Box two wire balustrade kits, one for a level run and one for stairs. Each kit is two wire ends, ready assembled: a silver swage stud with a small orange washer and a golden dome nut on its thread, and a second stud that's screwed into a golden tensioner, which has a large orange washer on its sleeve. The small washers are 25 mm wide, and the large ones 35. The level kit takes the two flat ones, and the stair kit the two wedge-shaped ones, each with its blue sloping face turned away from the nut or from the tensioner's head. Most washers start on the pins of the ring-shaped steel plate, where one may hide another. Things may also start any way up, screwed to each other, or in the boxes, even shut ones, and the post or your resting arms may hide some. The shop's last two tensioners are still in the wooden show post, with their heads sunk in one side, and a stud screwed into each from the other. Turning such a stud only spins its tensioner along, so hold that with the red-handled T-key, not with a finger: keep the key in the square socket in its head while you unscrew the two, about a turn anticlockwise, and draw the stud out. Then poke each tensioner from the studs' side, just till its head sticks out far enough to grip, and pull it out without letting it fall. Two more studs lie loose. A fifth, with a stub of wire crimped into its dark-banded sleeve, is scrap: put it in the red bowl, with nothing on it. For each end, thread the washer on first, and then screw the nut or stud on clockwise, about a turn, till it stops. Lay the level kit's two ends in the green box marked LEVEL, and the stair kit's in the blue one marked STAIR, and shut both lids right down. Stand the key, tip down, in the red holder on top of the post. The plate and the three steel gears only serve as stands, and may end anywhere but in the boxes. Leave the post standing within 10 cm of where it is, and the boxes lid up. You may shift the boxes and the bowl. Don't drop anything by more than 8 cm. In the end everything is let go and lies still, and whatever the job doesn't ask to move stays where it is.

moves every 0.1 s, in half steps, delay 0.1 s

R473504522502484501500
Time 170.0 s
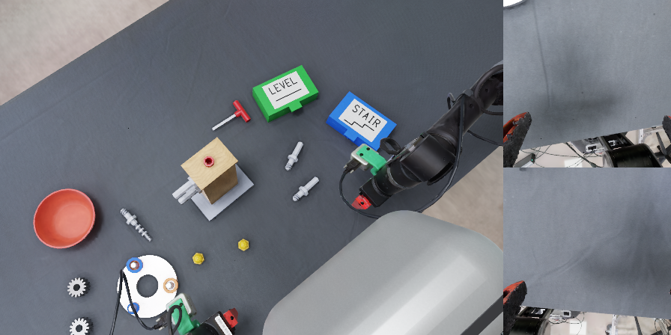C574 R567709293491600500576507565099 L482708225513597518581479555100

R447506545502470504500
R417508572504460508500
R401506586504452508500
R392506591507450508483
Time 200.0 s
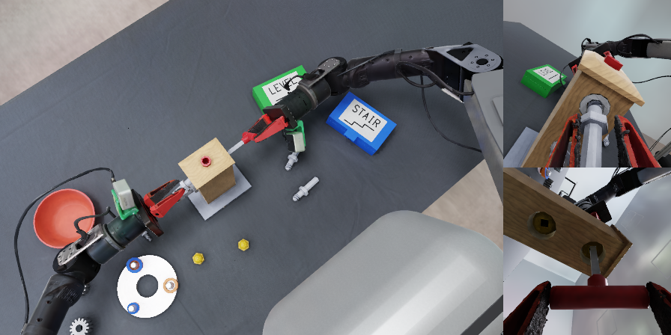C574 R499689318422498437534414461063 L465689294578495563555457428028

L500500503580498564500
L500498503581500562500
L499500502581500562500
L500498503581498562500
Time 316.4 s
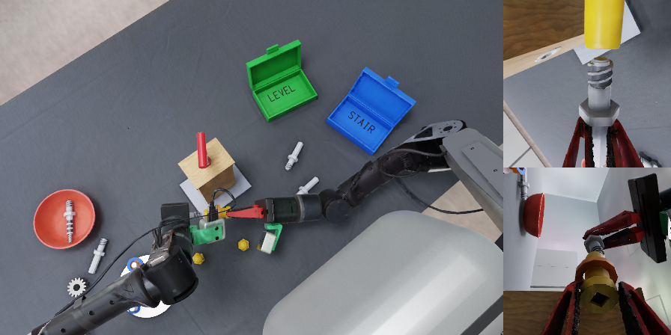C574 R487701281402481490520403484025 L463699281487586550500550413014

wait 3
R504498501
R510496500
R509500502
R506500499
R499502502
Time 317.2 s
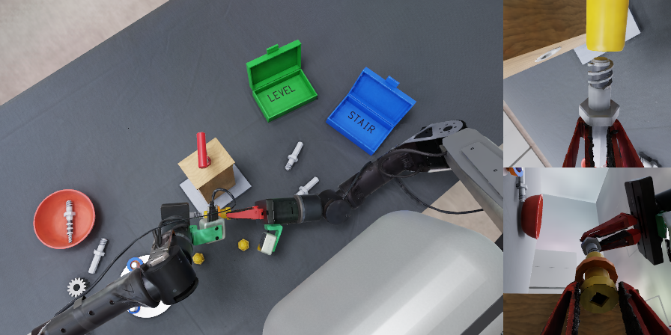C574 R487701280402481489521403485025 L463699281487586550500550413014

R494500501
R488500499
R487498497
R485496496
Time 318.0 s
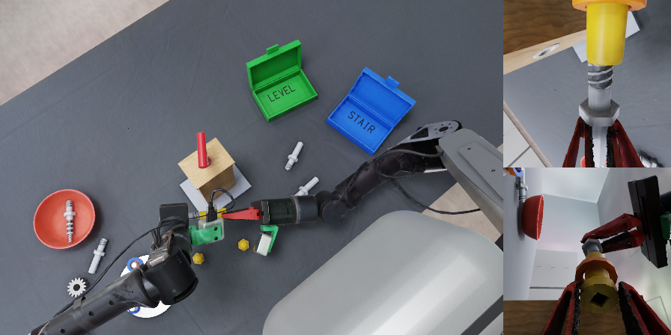C574 R484700280402482489520403485025 L462699280486586549501550413014

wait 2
R499500504491498498490
R501500508482498497490
R500500507443490492490
R502498504409484488490
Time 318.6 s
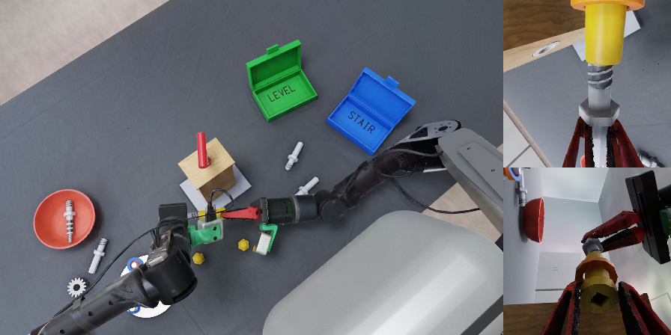C574 R484701280402482489518402498025 L461699280485586549501550413014

R500496503400482486490
R502496501398482485490
R501496506398482485490 L504500501
R501498506400482486490 L504500501
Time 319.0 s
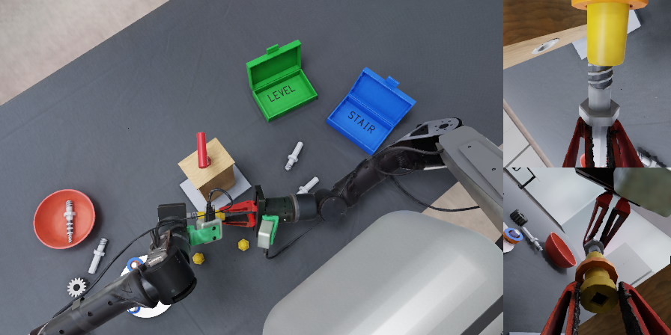C574 R483700280402484488504427568025 L461699280485586549501550413014

R500500507403484486490 L504498501
R500502507403484486490
R501502506403482486490
R501500506407484487490
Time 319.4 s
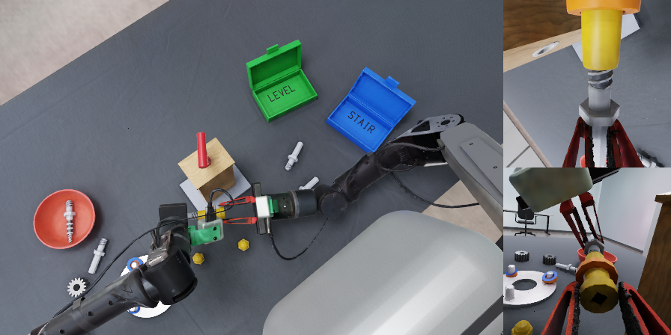C574 R483700280402485487487494599025 L462699280486586549501550413014

R499500504410484486490
R498500503409484488490
R498500503410484489490
R499502504410484486490
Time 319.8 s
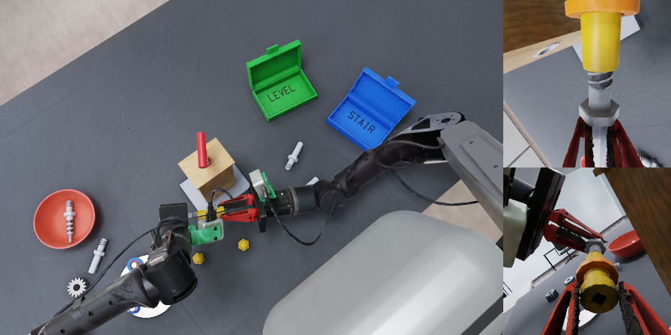C574 R483700280402485484478561576025 L462699280486586549501550413014

R500504503410484486490
R500502503409486488490
R500504503407484487490
R500504503404484487490
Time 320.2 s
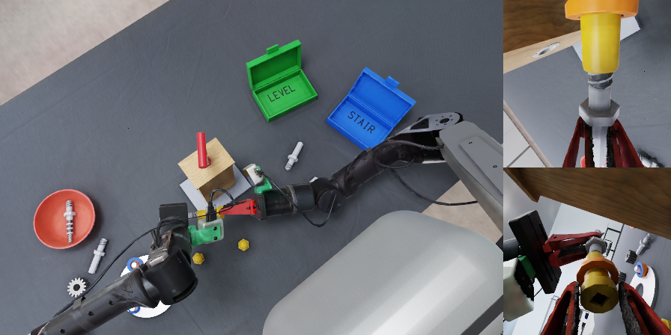C574 R483700280403483482481597516025 L462699280486586549501550413014

R500504503404484487490
R500504503401484487490
R500504503416488488490
R500506503430490489490
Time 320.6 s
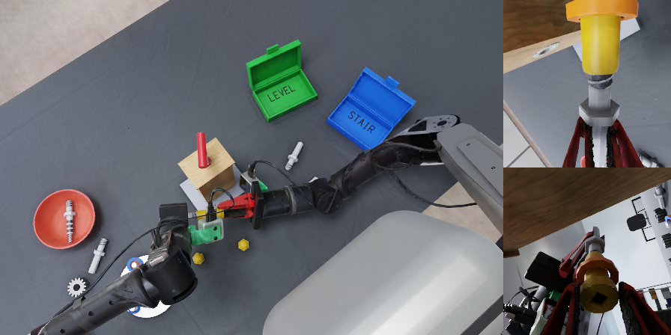C574 R483700280403481482493585447025 L462699280486586549501550413014

R502504501461494495490
R502504501491500498490
R500504503
R500504503
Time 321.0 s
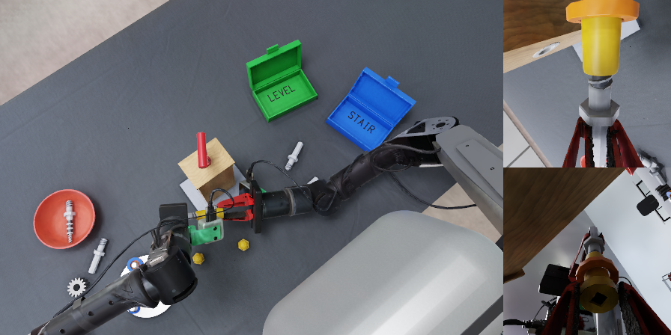C574 R483700280403480483498571429025 L462699280486586549501550413014

R503504502
R503504502
R502504504
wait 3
R500500503500502500525
R499500502500500500525
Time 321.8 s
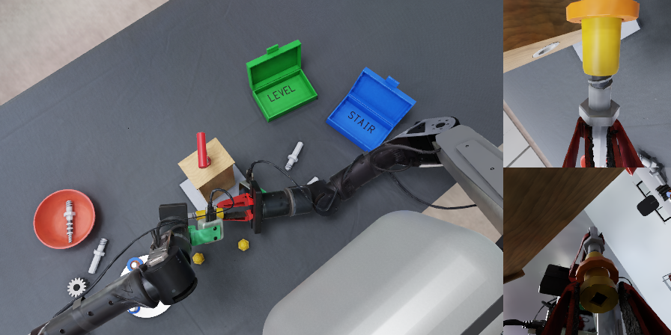C574 R483700280403480483498570429027 L462699280486586549501550413014

R501500498528504504519
R501498498557508508500
R501496498580512511500
R501496498596516513500
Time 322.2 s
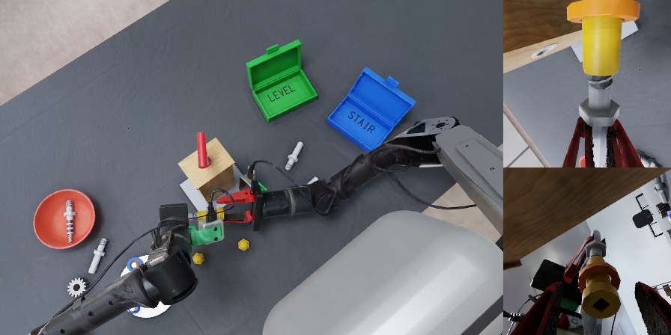C574 R483701281403481484489591459048 L462699280486586549501549413014

R501494498596516513500
R502494497593516513500
R502494497593514513500
R501496498593514513500
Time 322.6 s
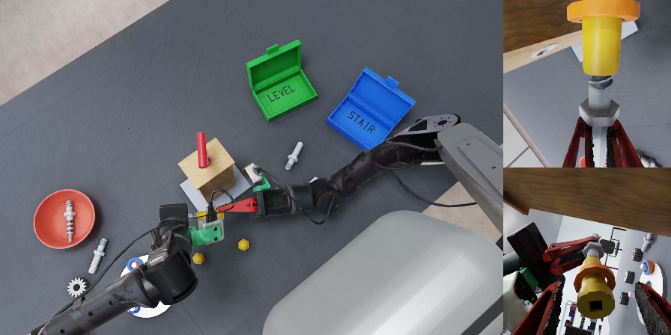C574 R483701281403483484479595522048 L462699280486586549501549413014

R500496497591516512500
R501496496589516513500
R502494494589514513500
R504496495589516513500
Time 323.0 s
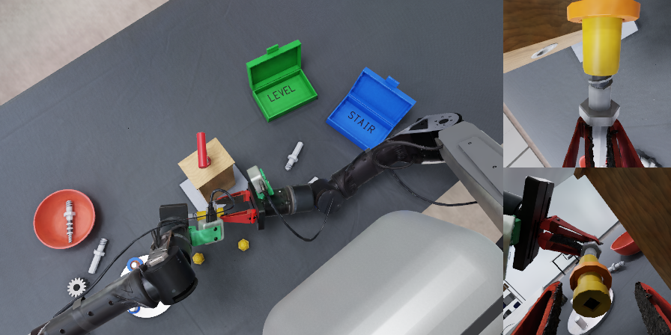C574 R482701281402484485479556580048 L462699280486586549501549413014

R502496494590516514500
R500496490590514514500
R500496490593516513500
R502496491595516515500
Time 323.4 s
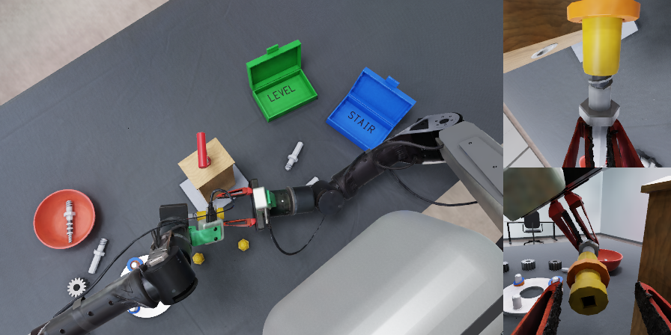C574 R482700282402484486488489599048 L462699280486586549501549413014

R502498491595516515500
R501500496597518514500
R500500493597518514500
R500498490597516514500
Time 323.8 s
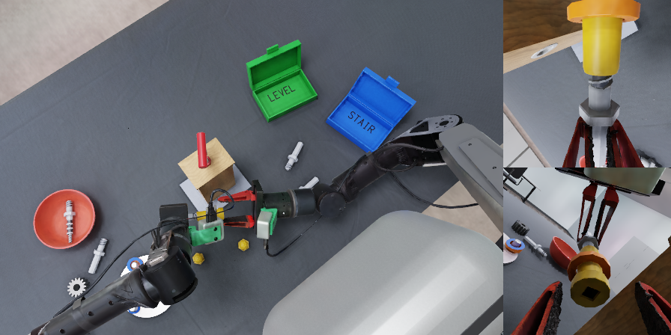C574 R483700282402483488505425566048 L462699280486586549501549413014

R500498493597516514500
R499500494597518514500
R499500494584516512500
R500500493568512510500
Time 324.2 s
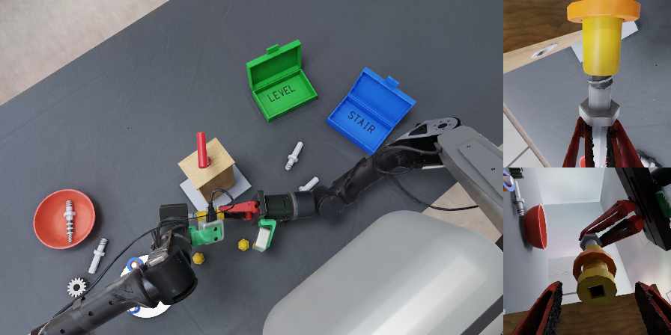C574 R483700282402482489518402499048 L462699280486586549501549413014

R500498493536504505500
R499500494509500502500
R499498494
R499498494
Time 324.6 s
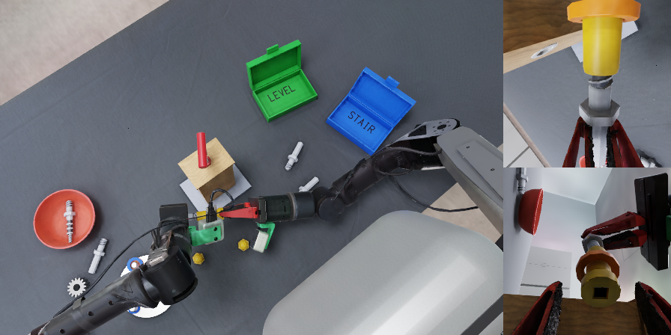C574 R483700281402481489521405476048 L462699280486586549501549413014

R500498493
R500498493
R501500496
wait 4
R501496496495496491500
R500490493491494483500
R502486497493494490500
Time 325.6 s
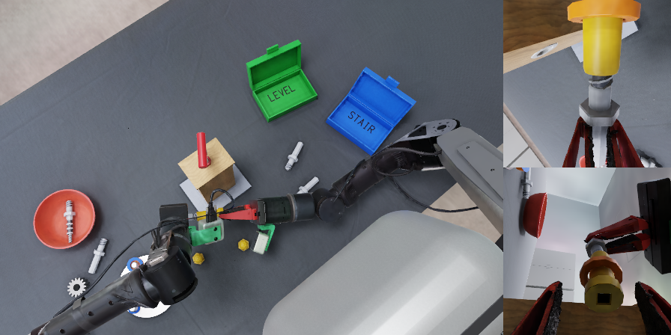C574 R483701279402485487517404479048 L462699280486586549501549413014

R501490508
R501498508501500498460
R502500504501500498460
R501500506500500500473
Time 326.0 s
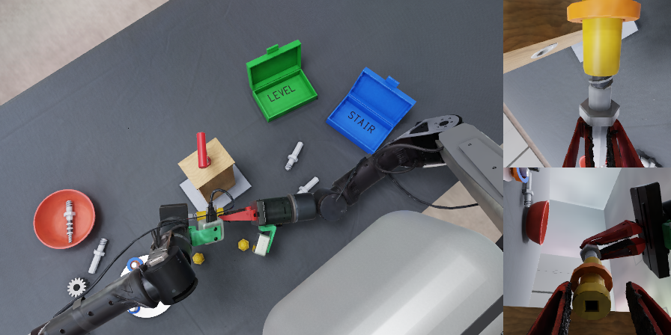C574 R483699279402488486515403482030 L462699280486586549501549413014

R501500506500500500484
R499500504503500500484
R500498503502500501484
R500498503470498497490
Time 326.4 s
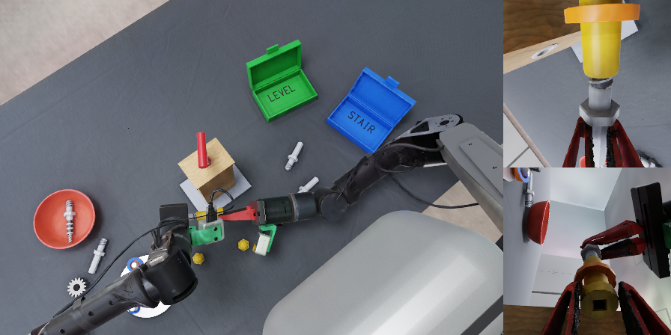C574 R483699279402488485515403482025 L462699280486586549501549413014

R500500500440494492490
R497500500416490488490
R497500500400488486490
R498500499395488485490
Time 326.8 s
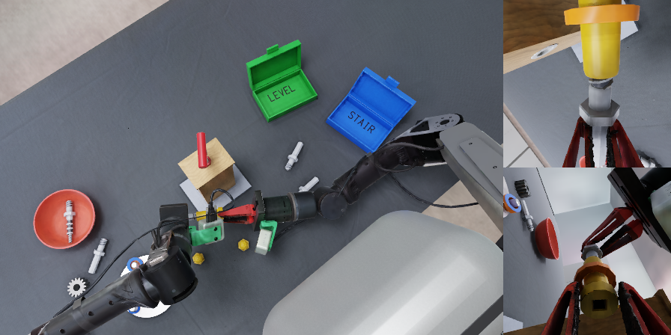C574 R483699279402487486508405530025 L462699280486586549501549413014

R498502499394488484490
R499504502395488482490
R499506502395488482490
R499506502394486484490
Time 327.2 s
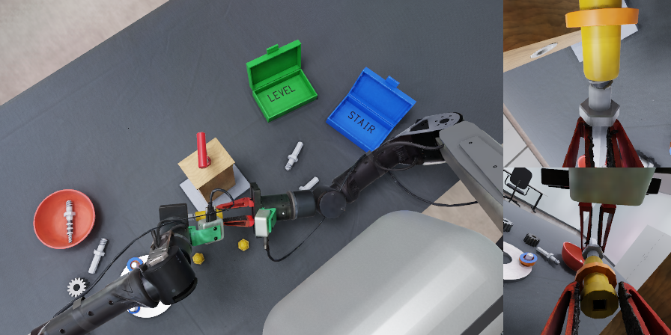C574 R482699280402487487494453588025 L462699280486586548502549413014

R500504500394486484490
R498502496395486485490
R496502495394486484490
R496502495395486485490
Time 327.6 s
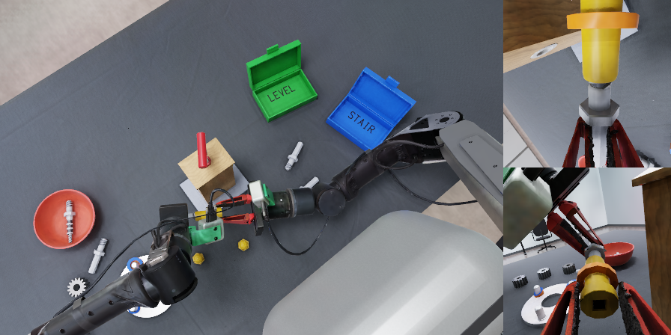C574 R482699280402488486483531594025 L462699280486586549502549413014

R498500493395486485490
R499502494395486485490
R500506493394486484490
R500504493397486484490
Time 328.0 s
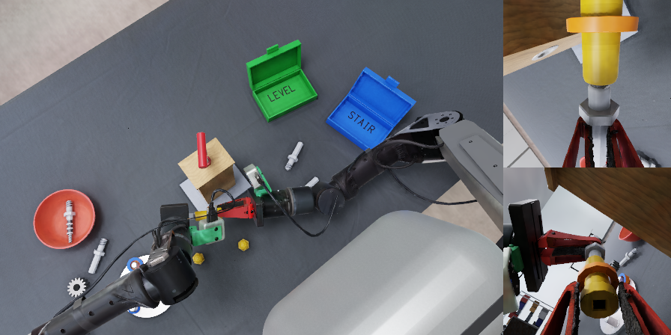C574 R482699280402488486483590541025 L462699280486586549501549413014

R498502493395486485490
R498502493395486485490
R498500493397488486490
R498500493397488486490
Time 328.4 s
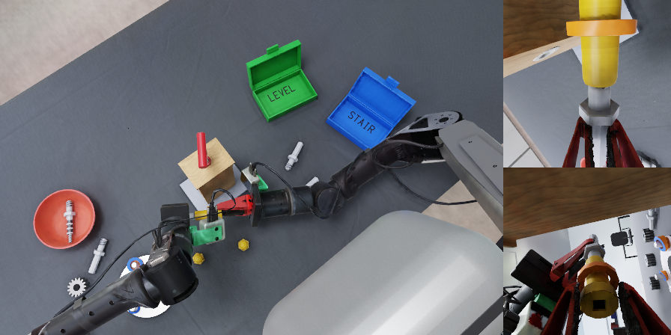C574 R482699280402489486494593465025 L463699280487586549501550413014

R496500495393488486490
R496498495390488486490
R498498493390488486490
R498498493409490488490
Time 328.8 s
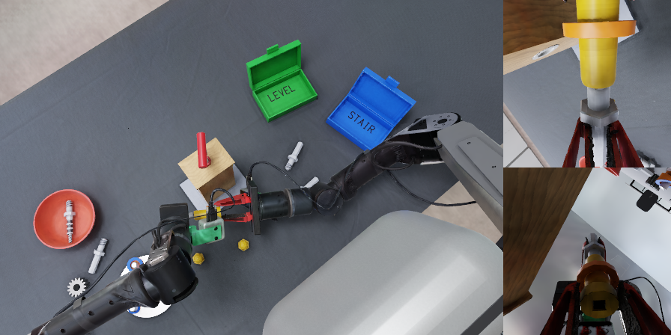C574 R481699280402488485508542410025 L462699280486586549502549413014

R499498494420492489490
R499498494454496495490
R499498494483498499490
R499498494
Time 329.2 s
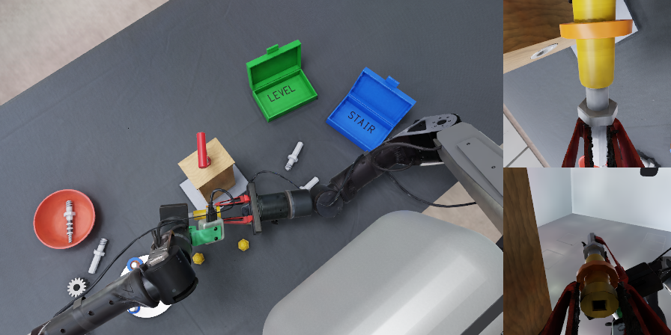C574 R481699280402488486514501401025 L462699280486586548502549413015

R499498494
R499500494
R499498494
R498498496
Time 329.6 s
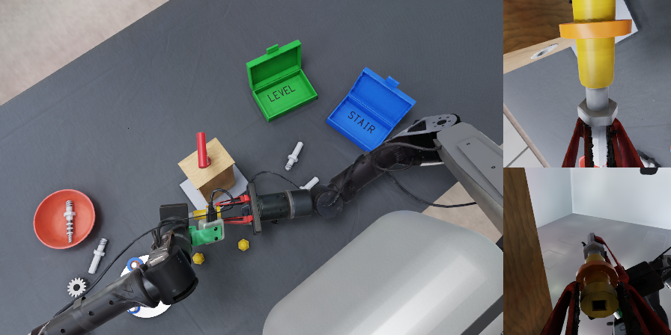C574 R481699280402488486514500401025 L462699280486586549501549413015

R498498496
R498498496
R498498496
R498498496
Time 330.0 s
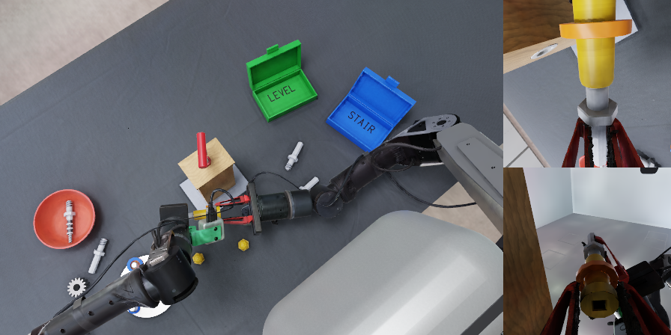C574 R481699280402488486514499401025 L462699280486586548501549413015

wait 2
R501498496455498493490
R501498496409494488490
R500498493390494486490
R501498496393494486490
R501498496436496491490
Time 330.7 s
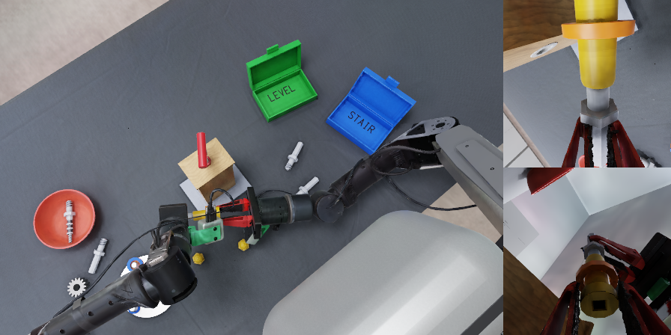C574 R481699279401489490515440422025 L462699280486586549502549413015

R501498498484498498490
hold
hold
R503500500500500500519
